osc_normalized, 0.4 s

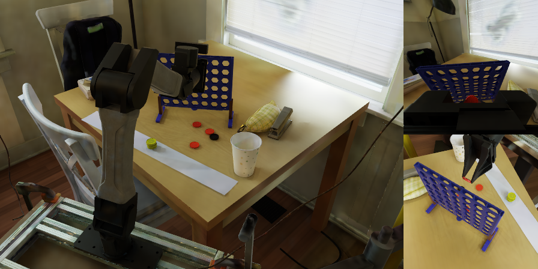R 545 33 183, 95 19 -26, 19 -98 -4, 27. Camera -405 -364 726, 75 30 -59, 37 -93 0

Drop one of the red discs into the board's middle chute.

[0.020, 0.013, 0.067, -0.002, -0.078, 0.013, 0.68]
